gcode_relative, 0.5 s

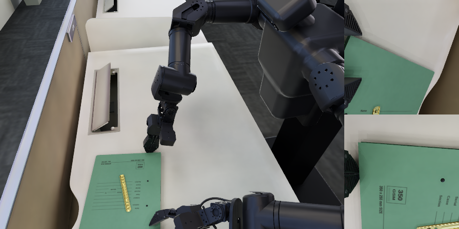R 509 30 19, 29 -2 -96, 95 -5 29, 0. L 525 370 23, 71 -8 -70, 15 -96 25, 65. Camera 530 667 833, -13 -70 -70, -98 18 0

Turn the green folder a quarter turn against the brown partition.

T1 G91 G1 X20.5 Y2.7 Z-0.8 A0.0 B-1.0 C2.1 S0.0
T2 G91 G1 X6.2 Y14.6 Z0.3 A0.0 B0.0 C2.1 S65.2
